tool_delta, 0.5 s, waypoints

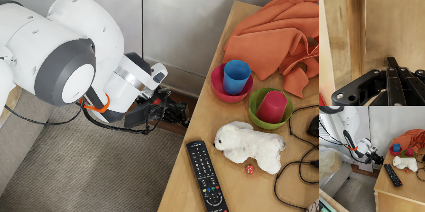R 88 1030 587, 72 64 -26, -61 76 22, 1. Camera 948, 0 84 54, 100 0 0

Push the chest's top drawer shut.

R499503501500500500499
